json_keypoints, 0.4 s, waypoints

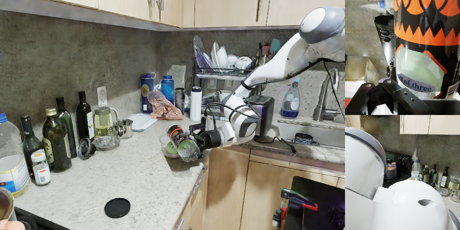R 576 -57 119, 54 84 1, 0 1 -100, 74. Camera 211 573 483, 51 -80 -32, -84 -54 1
{"arm": {"points": [511.3, -157.9, 117.4, 575.8, -57.5, 166.2, 576.2, -56.2, 72.0]}}

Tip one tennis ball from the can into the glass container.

{"arm": {"points": [509.8, -135.1, 135.4, 569.7, -29.4, 155.2, 584.3, -42.2, 104.2]}}
